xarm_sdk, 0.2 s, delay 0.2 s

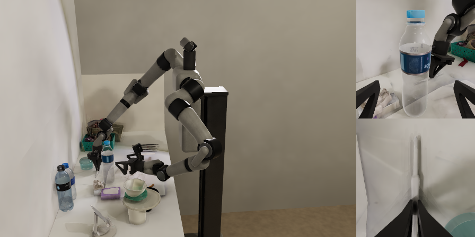R 520 -107 13, 3 25 -97, 100 -8 1, 6. L 369 75 150, 81 -59 3, -59 -81 -1, 89. Base. Camera 280 1641 935, -11 -93 -34, -99 12 0
right.set_servo_cartesian([520.2, -107.3, 13.0, 179.4, -14.7, 85.3])
right.set_gripper_position(53)
left.set_servo_cartesian([369.4, 74.6, 149.8, -12.2, -88.1, 156.2])
left.set_gripper_position(838)
base.move(0.0, 0.0, 0.0)

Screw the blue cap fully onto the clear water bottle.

right.set_servo_cartesian([510.6, -101.2, 19.3, 178.8, -14.8, 68.1])
right.set_gripper_position(0)
left.set_servo_cartesian([369.3, 74.5, 149.7, -11.3, -88.2, 155.3])
left.set_gripper_position(850)
